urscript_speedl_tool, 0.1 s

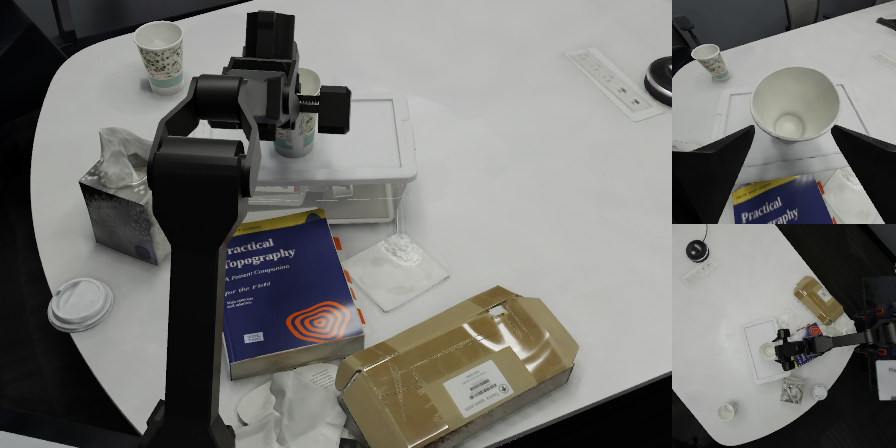R -68 711 878, 8 68 73, 100 -2 -9, 86. Camera 922, 0 73 68, 100 0 0

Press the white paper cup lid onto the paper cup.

speedl(in_tool([-0.010, -0.006, -0.055, 0.00, 0.00, 0.00]), a=5)
rq_move(0)
